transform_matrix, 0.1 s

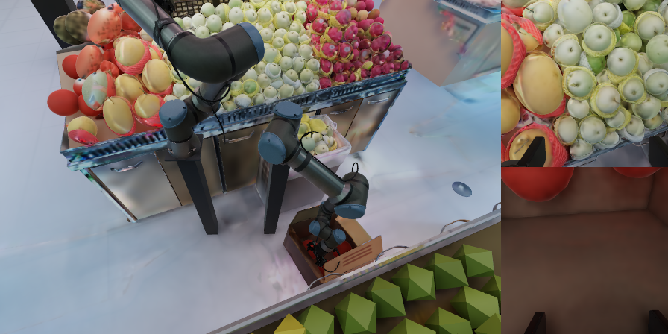R -331 -462 334, -15 34 -93, -92 -40 0, 87. L 367 296 1469, 47 1 -88, 1 -100 0, 88. Camera -745 -70 1891, 59 -1 -80, -1 -100 0
right matrix: 0.373 -0.916 -0.146 -0.331 -0.850 -0.400 0.341 -0.462 -0.371 -0.003 -0.929 0.334; gripper: 0.087
left matrix: 0.881 0.014 0.472 0.367 0.012 -1.000 0.008 0.296 0.472 -0.002 -0.881 1.469; gripper: 0.088

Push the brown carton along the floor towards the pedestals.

right matrix: 0.362 -0.921 -0.142 -0.334 -0.852 -0.389 0.351 -0.452 -0.379 -0.006 -0.925 0.335; gripper: 0.088
